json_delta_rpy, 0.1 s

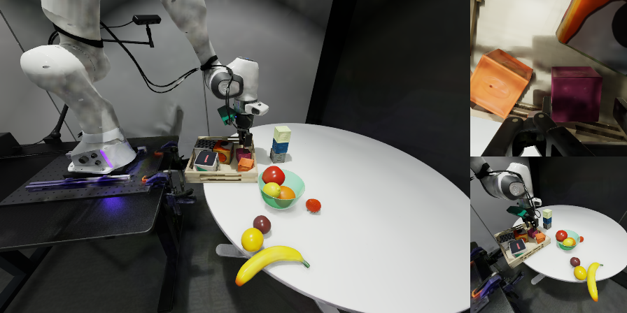R 518 26 74, -2 0 -100, -10 100 0, 68. Camera 394 -641 478, 11 82 -56, 99 -13 0

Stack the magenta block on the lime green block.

{"arm": {"position": {"x": -0.1, "y": -0.6, "z": 0.3}}}
